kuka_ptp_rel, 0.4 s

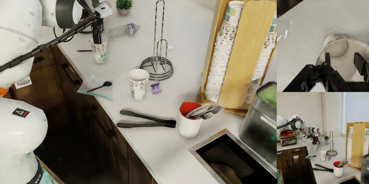R joints 27 50 7 -70 -7 119 82, 639 392 94, -2 -2 -100, 74 67 -3, 47. Camera -74 -494 768, 56 50 -66, 66 -75 0

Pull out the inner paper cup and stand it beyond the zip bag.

PTP_REL {A1 -0.05, A2 -0.13, A3 0.01, A4 -0.50, A5 -0.01, A6 0.65, A7 0.04}
